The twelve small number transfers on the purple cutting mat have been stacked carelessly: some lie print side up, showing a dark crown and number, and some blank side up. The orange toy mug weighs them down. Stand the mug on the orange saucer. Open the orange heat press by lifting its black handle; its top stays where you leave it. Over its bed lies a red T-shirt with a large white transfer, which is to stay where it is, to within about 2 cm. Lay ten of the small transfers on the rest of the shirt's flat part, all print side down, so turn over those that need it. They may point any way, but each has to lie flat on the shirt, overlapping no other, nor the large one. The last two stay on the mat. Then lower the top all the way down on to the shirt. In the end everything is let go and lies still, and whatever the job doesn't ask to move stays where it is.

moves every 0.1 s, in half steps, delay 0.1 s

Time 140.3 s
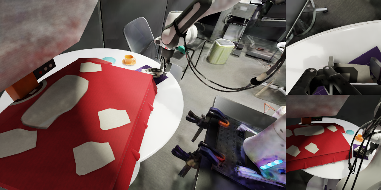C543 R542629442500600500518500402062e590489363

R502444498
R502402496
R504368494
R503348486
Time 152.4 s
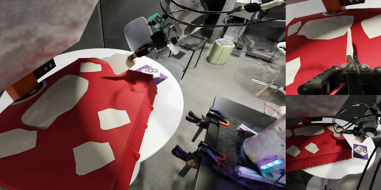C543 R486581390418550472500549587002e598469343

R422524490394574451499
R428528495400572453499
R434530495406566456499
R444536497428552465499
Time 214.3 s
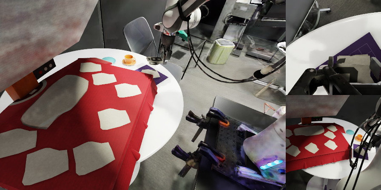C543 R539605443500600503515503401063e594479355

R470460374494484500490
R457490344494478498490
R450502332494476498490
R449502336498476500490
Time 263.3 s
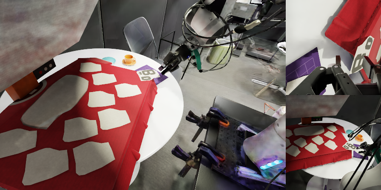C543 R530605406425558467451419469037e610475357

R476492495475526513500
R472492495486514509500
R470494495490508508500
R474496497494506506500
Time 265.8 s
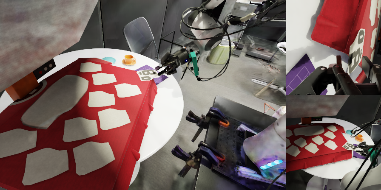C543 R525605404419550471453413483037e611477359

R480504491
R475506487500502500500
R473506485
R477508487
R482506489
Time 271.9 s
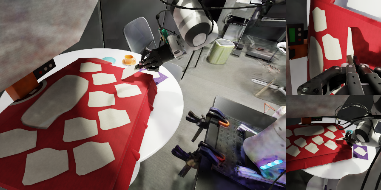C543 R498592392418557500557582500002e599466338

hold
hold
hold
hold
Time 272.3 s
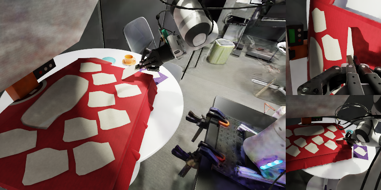C543 R498592392418557500557582499002e599466338

R500502494
R500504492
R500504492
R502502494
R506512496502500500522
R508522496502500500522
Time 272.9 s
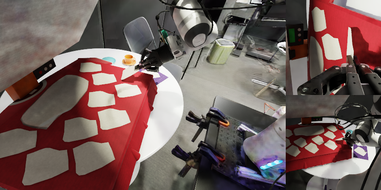C543 R497593391418557500557582498008e598467339

R512534497502500500526
R516544497504498500517
R528536497504498500509
R538522498
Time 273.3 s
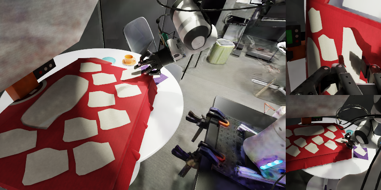C543 R499598391418558501558582498030e598468341

R548500496
R552480494504496502500
R557442489504494504500
R563410483504494504500
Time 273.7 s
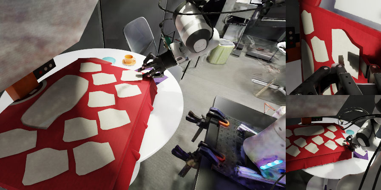C543 R505598393419559501559581498030e600466338

R545402470514482499500
R528406459522472493500
R497416440541452484500
R471428427553436476500
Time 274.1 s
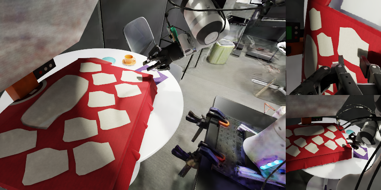C543 R508587391421561499560579513030e603462330

R452436420563426469500
R442438421572420465500
R435436427574420465500
R435434433576420467500
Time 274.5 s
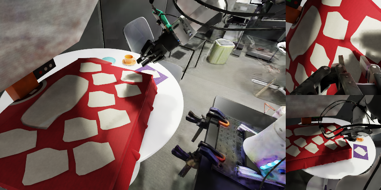C543 R498578380434575492556556561030e604459320

R441428439576420467500
R448424444574420467500
R454410444571422471500
R458398444569424473500
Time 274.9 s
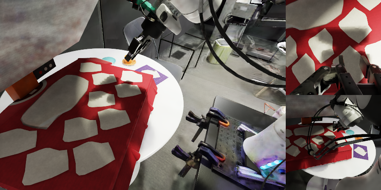C543 R487567370449586499528518594030e605458312

R465374440561424481508
R473356437555426484508
R487340439549428488511
R497332444547428488505
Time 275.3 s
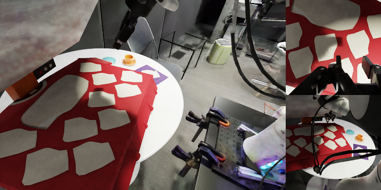C543 R477543359453588508487484598041e610457302

R504332446547428488509
R506332450545430488505
R506334452545430488509
R504336454545430488505
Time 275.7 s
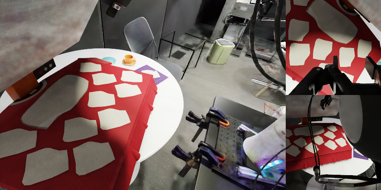C543 R475518351451586511459466584048e615457295

R502338456545430488508
R500340456543430486505
R490344459545426486509
R480346465547424486506
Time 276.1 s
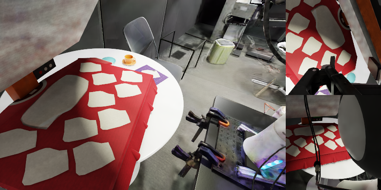C543 R473488341448584514431449551060e617457293

R449378482539436488506
R420408498529450487500
R375464524517468489500
R340504545506480490500
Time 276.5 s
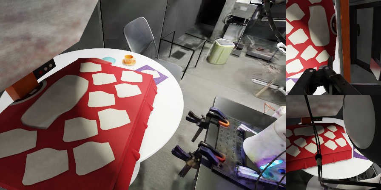C543 R463472338447583517421444524064e608458302

R339536553498488492500
R351554553492494494500
R386562545492498494495
R416560534494500494495
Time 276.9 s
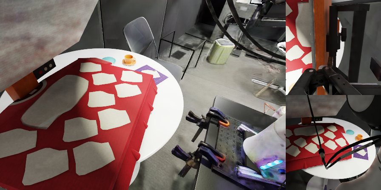C543 R442480344447584514419445521061e592463316

R449550522496502494494
R469538517
R483526515
R491520516
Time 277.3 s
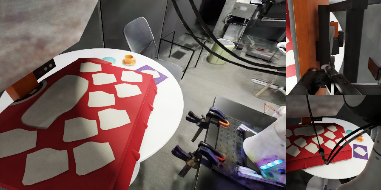C543 R436486345448585513418447522057e584467321

R495514516
R499514516
R499510516
R501510516
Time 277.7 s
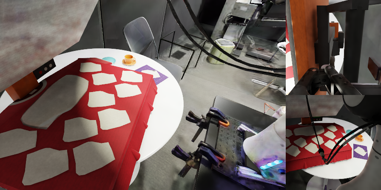C543 R435487345448585512418447522057e583468322

R501508516502502498460
R501508514502502498460
R501508514502502498460
R501508514502502498460
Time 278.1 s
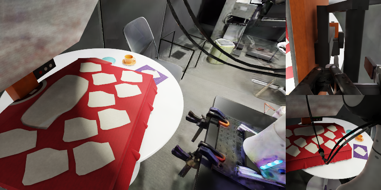C543 R436487345449585512418447523032e583468322

R501506514502502498464
R499502514502500500473
R499502514502500500473
R499502514502500500473
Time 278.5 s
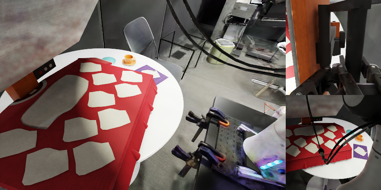C543 R436487345449585512418448523028e584467322

R499502514
R499502514
R499502514
R499502514
R499502514
R499502514
R499502514
R514512505502500498490
R530524497500500496490
R557542489500500492490
R583560480499500488490
R607578473497500482490
R626594468497502476490
R638608464497502472490
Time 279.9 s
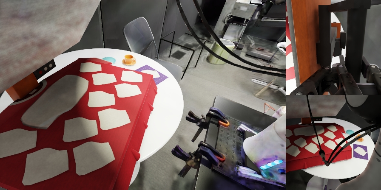C543 R441490344449585511418448523028e590464319

R640616464497500470490
R638622464495500470490
R636626464495500472490
R632630464495500472490
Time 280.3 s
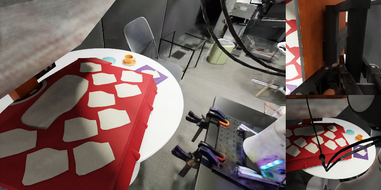C543 R454500341457590511414456524027e599460312

R628632466495500474490
R624634466493500474490
R618636467493500476490
R612636469493498478490
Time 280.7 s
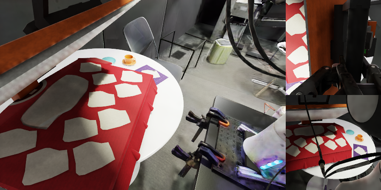C543 R466512337466593510410464525027e606458305

R608636469491498478490
R601636471491498480490
R595634472491498480490
R589634474491500482490
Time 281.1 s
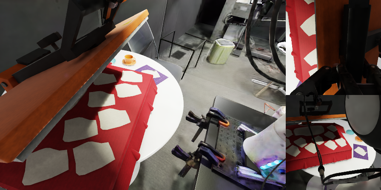C543 R477527335474596509407473525027e610457300

R583632474491500484490
R579632476491498484490
R573630475491498484490
R569630477491500486490
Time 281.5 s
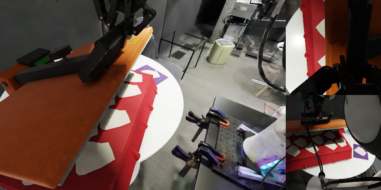C543 R487544332483598506405482526026e612457298

R565628479491500486490
R559630479491500486490
R557632481491500486490
R551628480493500488490
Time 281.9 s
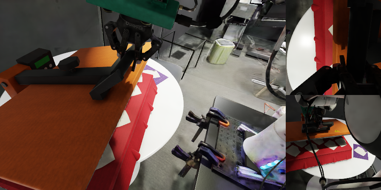C543 R493557331489599505404488526026e611457299

R547624482492500490490
R539612484494500492490
R535604486496500494490
R529594487
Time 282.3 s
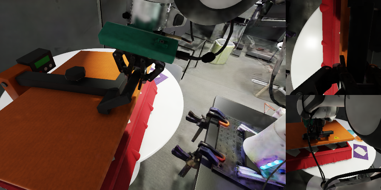C543 R497571329492600503404492526026e608457302

R525586489
R523578489
R519574489
R516568491
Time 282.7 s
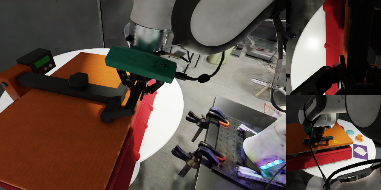C543 R499582329493600503404492526026e605458305

R516562491
R514556491
R512552491
R512550491
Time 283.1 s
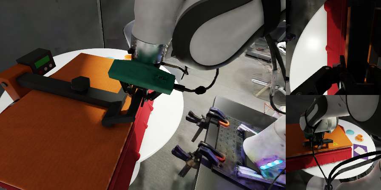C543 R500588329493600503404493526026e603458307

R512548491
R510538490
R500500500500500500490
hold
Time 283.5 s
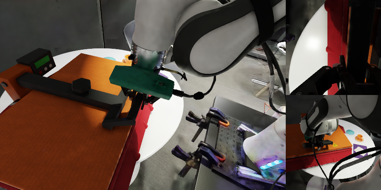C543 R501589329493600503404492526026e602459308

hold
hold
R500500500500500500536
R500500500500500500536
R500498498500500500536
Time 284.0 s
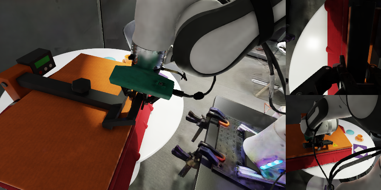C543 R500589329493600503404492525034e602459308

R504498498500500500529
R506496498500502500520
R506496498500502500511
R508478498
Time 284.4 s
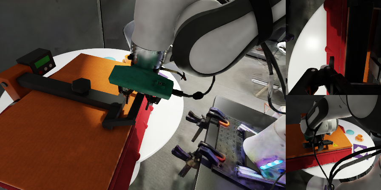C543 R500589329493600503404492525063e602459308

R508460496
R512428497
R520400493
R524394491
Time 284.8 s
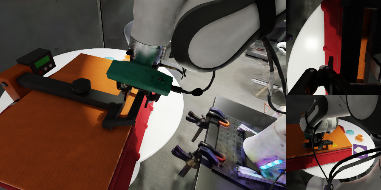C543 R499582330492600503404491527062e605458305

R525398489
R525420485
R525440485
R525460485496496496500
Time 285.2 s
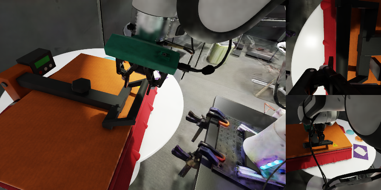C543 R499571330491599505404490527062e610457301

R523470485494496496500
R521478485494498496500
R519482483494498496500
R519484483494498496500
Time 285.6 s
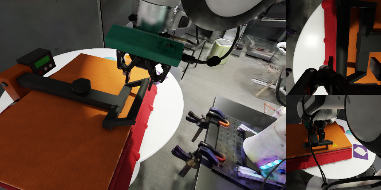C543 R499568330492600505404491527062e612457299

R519486483496498498500
R519488483496498498500
R519488483496498498500
R519490483496498498500
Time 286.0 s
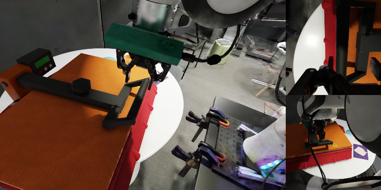C543 R500568330492600504404491527062e612457298

R517490487
R514494491
R510498496
R508504500
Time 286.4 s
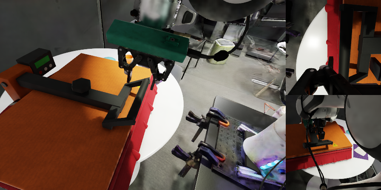C543 R501566328493600503404492526062e613457297

R504506502
R502506502
hold
R496500500
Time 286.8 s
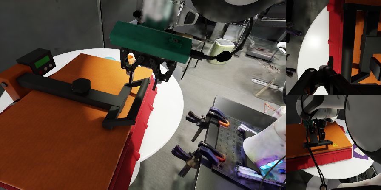C543 R502567328493600503404493526062e614457297

R494500500
R494500500
R494500500
R494500500
R494500500
R494500500
R494500500
R496500500
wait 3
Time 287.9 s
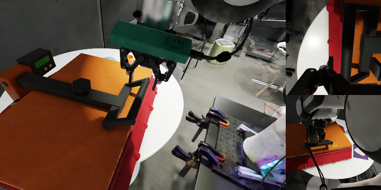C543 R502567328493600504404492526062e614457297

hold
hold
hold
hold
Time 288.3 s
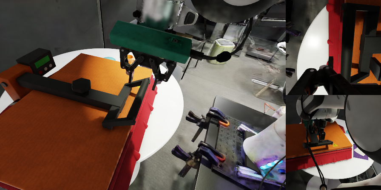C543 R502567328493600504404492526062e614457297

hold
hold
hold
hold
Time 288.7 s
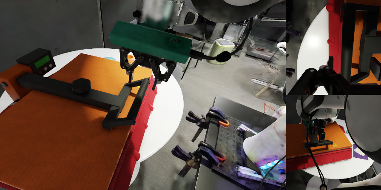C543 R502567328493600504404492526062e614457297

done
